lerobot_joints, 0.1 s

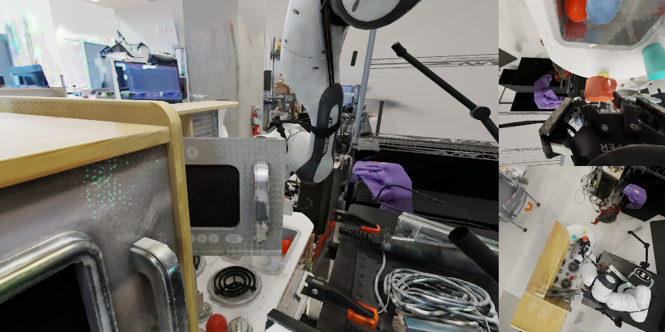R joints 12 61 -33 -104 -64 158 140, 579 -306 169, 10 -73 -67, 99 13 0, 58. Camera 283 470 537, 46 -84 -30, -88 -48 0
{"j1.pos": 12.1, "j2.pos": 61.2, "j3.pos": -33.5, "j4.pos": -103.6, "j5.pos": -63.8, "j6.pos": 158.4, "j7.pos": 139.9, "grip.pos": 66}

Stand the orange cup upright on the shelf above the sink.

{"j1.pos": 12.0, "j2.pos": 61.5, "j3.pos": -33.6, "j4.pos": -103.2, "j5.pos": -63.9, "j6.pos": 158.6, "j7.pos": 140.0, "grip.pos": 21}
